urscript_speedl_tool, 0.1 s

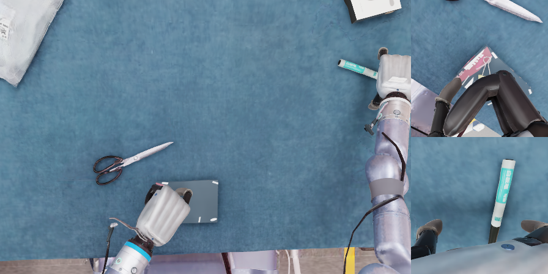R 445 899 145, -1 100 -3, 20 3 98, 104, tips -13 69 146, -15 167 138, -22 84 85, -39 81 76, -54 84 60. L -49 880 -132, 0 100 -1, 71 1 70, 62, tips 7 91 131, 20 147 143, 26 84 89, 39 86 72, 55 87 60. Camera 946, 5 100 2, 100 -5 0

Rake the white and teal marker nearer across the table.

speedl(in_tool([0.000, 0.000, 0.000, 0.00, 0.00, 0.00]), a=5) # right
rq_move(0) # right
set_thumb([0.000, 0.000, 0.000]) # right
set_index([0.000, 0.000, 0.000]) # right
set_middle([0.000, 0.000, 0.000]) # right
set_ring([0.000, 0.000, 0.000]) # right
set_little([0.000, 0.000, 0.000]) # right
speedl(in_tool([0.100, -0.058, -0.026, 0.02, 0.08, -0.06]), a=5) # left
rq_move(72) # left
set_thumb([0.000, 0.000, 0.000]) # left
set_index([0.000, 0.000, 0.000]) # left
set_middle([0.000, 0.000, 0.000]) # left
set_ring([0.000, 0.000, 0.000]) # left
set_little([0.000, 0.000, 0.000]) # left
